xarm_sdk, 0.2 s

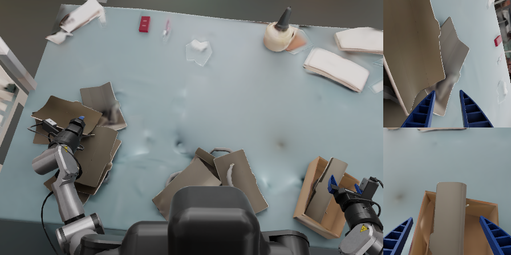R 265 -564 204, 78 -19 -60, -33 -93 -13, 89. L 535 456 156, 80 -2 -60, 55 -39 74, 32. Camera 13 16 1252, 41 -1 -91, 0 -100 1
right.set_servo_cartesian([265.0, -563.7, 203.9, -167.9, -52.3, -29.2])
right.set_gripper_position(736)
left.set_servo_cartesian([534.9, 455.8, 156.2, 129.0, -17.5, 74.9])
left.set_gripper_position(267)

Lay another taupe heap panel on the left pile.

right.set_servo_cartesian([265.1, -563.8, 203.8, -167.9, -52.2, -29.2])
right.set_gripper_position(742)
left.set_servo_cartesian([530.3, 366.6, 140.6, 133.1, -19.8, 54.6])
left.set_gripper_position(266)
